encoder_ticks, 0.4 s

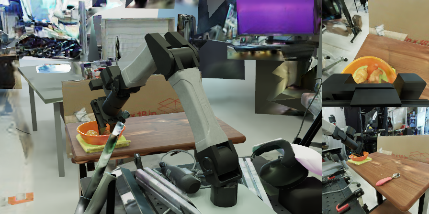R joints 21 126 89 -6 1 1, 517 200 33, 69 25 -68, 34 -94 0, 40. Camera -768 369 501, 92 -26 -28, -27 -96 0
2291,3482,3058,1983,2058,2060,40

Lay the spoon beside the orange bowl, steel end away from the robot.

2291,3399,3057,1980,2062,2059,39
